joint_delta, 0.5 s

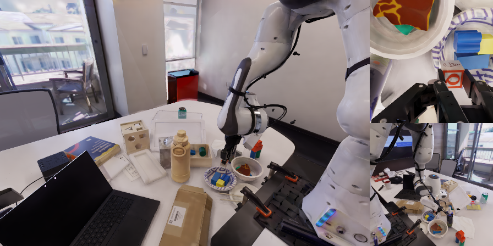R joints -21 34 11 -150 19 188 -43, 405 -72 103, 9 5 -99, -19 98 4, 29. Camera 44 530 667, 65 -60 -48, -67 -74 1

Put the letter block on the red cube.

R377381512468500393490471
